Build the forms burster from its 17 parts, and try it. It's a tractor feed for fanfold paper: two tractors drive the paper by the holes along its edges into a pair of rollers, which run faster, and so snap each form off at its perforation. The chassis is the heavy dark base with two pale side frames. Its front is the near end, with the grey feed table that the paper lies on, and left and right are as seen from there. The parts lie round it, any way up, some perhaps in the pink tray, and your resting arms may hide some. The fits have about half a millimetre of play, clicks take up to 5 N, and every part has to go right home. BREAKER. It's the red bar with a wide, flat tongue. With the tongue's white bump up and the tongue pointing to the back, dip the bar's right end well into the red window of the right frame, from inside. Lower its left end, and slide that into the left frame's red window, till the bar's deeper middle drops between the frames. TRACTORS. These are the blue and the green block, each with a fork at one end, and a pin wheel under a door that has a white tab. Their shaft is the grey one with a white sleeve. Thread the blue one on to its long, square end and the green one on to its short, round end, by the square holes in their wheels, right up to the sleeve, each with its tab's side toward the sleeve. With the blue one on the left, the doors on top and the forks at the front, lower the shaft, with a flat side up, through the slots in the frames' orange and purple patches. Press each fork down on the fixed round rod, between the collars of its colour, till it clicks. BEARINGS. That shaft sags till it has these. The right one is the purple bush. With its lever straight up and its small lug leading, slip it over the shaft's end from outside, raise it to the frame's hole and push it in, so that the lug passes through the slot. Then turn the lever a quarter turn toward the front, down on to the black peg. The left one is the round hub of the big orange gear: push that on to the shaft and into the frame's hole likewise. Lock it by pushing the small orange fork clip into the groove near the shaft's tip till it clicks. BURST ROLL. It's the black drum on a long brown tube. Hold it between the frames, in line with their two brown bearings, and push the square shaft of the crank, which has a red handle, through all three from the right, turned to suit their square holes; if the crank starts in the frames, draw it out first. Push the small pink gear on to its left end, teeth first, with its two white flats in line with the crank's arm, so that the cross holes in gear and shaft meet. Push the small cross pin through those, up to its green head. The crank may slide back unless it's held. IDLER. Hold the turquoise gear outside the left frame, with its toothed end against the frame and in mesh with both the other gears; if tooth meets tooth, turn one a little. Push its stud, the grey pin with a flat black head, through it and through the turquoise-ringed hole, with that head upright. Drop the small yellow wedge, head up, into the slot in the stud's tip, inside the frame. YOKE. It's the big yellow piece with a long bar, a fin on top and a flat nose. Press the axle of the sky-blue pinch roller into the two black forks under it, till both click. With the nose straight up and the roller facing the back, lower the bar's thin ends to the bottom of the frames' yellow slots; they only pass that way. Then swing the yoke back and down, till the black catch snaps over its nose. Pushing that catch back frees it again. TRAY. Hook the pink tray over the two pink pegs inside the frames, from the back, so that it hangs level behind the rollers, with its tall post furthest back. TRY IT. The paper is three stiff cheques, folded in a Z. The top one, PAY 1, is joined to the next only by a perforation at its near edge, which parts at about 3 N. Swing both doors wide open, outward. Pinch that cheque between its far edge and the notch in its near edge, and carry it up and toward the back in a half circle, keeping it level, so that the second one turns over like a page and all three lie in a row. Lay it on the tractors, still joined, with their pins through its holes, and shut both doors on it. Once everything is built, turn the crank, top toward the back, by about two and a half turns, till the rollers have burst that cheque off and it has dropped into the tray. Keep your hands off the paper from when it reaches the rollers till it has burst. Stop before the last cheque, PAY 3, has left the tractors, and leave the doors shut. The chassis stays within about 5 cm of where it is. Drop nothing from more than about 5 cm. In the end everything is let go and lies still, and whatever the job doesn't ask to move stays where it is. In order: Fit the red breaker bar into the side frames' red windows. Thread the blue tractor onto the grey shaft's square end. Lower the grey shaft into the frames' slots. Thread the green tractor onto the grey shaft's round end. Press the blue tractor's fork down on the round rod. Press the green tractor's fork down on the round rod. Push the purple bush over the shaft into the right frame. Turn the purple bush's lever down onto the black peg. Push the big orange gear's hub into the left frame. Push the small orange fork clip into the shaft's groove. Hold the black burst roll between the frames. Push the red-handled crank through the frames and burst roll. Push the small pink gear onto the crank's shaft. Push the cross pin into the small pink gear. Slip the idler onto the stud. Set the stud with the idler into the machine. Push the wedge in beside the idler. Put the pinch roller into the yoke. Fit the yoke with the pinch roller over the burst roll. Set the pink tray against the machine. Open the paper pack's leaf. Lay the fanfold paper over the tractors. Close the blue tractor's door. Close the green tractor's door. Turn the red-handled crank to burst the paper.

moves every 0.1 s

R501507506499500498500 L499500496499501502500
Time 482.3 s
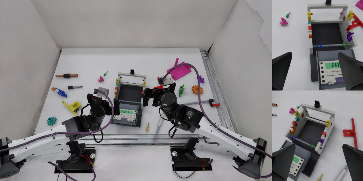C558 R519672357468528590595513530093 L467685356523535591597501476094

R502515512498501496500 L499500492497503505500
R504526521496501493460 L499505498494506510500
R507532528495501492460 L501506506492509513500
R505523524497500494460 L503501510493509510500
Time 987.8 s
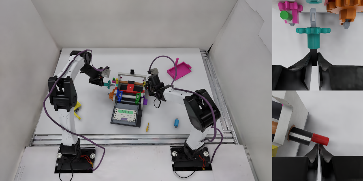C558 R525726393491571570599498516000 L449717394554584492481503402012

R513490492
R515487489
R517485485
R518488481498499498500
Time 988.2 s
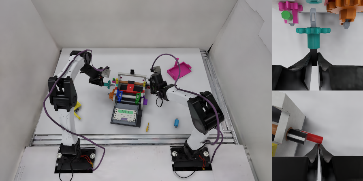C558 R528721394490568573599499515000 L449717394554584492481503402012

R521488477496499497500
R524485474495499497500
R521475476495499497532
R516468478495499498532
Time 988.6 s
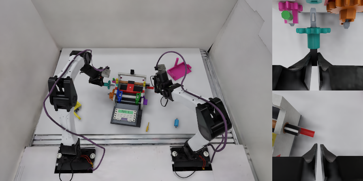C558 R533713391491568573599498514017 L449717394554584492481503402012

R511469481494498498527
R501471479494492493500
R496475473493486489500
R492486465493481485500
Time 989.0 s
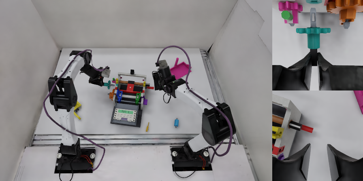C558 R534704389490569572598496517031 L449717394554584492481503402012

R489494461492477483500
R488501460493475482500
R489502462494475481500
R490502464495475482500
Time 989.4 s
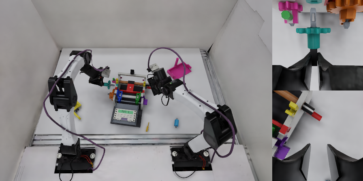C558 R529703380486575564589481542031 L449717394554584492481503402012

R491500466496475482500
R492499467497475483500
R493499468497475483500
R494500468497474483500
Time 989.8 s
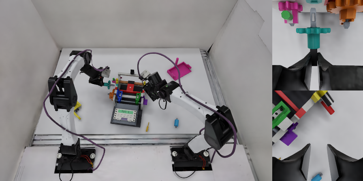C558 R525704373483579559573470562031 L449717394554584492481503402012

R495501469497474484500
R498499475498481488500
R499499476498482489500
R500499477498483490500
